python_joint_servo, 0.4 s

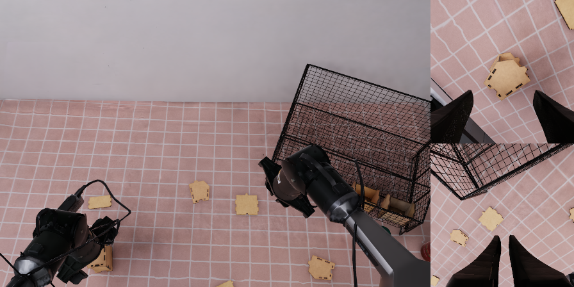R joints 27 95 -76 -2 65 78, 312 -134 154, 13 7 -99, -75 -64 -15, 12. L joints -11 75 -41 -1 59 -67, 192 261 95, -1 1 -100, 83 -55 -2, 75. Camera 18 8 939, 47 0 -88, 0 -100 1
right.servo_j([0.471, 1.664, -1.318, -0.030, 1.135, 1.367])
right.gripper.move(0.012)
left.servo_j([-0.188, 1.316, -0.708, -0.020, 1.031, -1.172])
left.gripper.move(0.075)

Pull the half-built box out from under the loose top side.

right.gripper.move(0.011)
left.servo_j([-0.113, 1.373, -0.701, -0.040, 0.951, -0.286])
left.gripper.move(0.076)
